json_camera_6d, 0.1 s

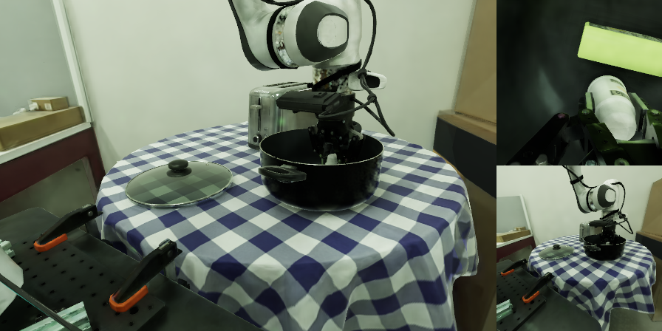R 181 13 615, 7 94 33, -51 -25 82, 39. Camera 288, -5 -93 -37
{"arm": {"position": [0.181, 0.013, 0.615], "rotation": [-0.856, 0.225, -0.465, -0.512, -0.247, 0.823], "gripper": 0.039}}

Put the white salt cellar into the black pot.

{"arm": {"position": [0.182, 0.014, 0.629], "rotation": [-0.852, 0.229, -0.472, -0.522, -0.282, 0.805], "gripper": 0.000}}
